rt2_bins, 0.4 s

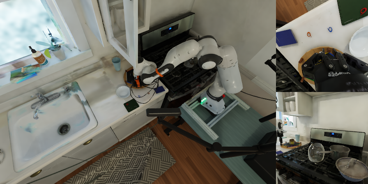R 490 -444 44, -1 0 -100, 91 -40 -1, 39. Camera 867 132 1056, -28 -44 -85, -84 54 0

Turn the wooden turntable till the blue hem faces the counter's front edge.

0 101 138 128 128 129 162 157
